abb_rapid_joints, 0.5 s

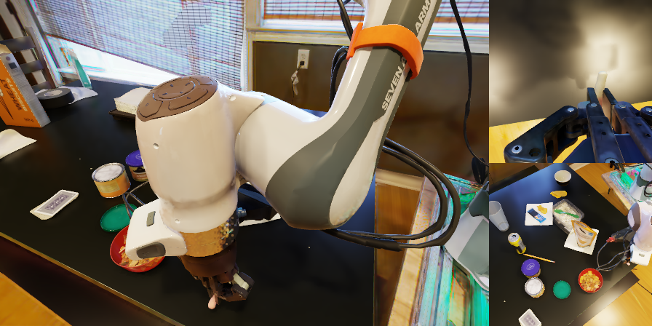R joints -1 29 43 -130 -36 146 -22, 374 369 65, 0 0 -100, -100 -4 0, 10. Camera 213 501 479, 48 -65 -59, -82 -58 -3
MoveAbsJ [-1.0,29.0,43.0,-129.7,-36.3,145.9,-22.2], vmax, fine, tool0;
g_MoveTo 9.5;

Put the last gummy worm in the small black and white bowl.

MoveAbsJ [-20.8,9.2,55.3,-142.8,-13.7,147.0,-28.9], vmax, fine, tool0;
g_MoveTo 0.1;
